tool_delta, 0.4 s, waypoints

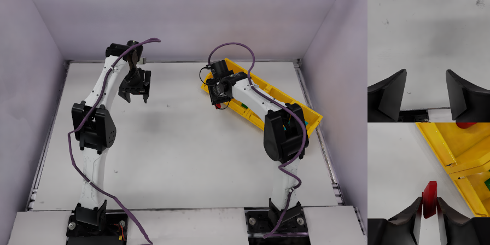R 144 863 613, -9 85 52, 97 -6 26, 20. L -173 818 586, 4 98 19, 100 -4 -4, 60. Camera 952, 1 86 51, 100 -1 0

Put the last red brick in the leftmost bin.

R616574491466526511480 L500500500500500500501
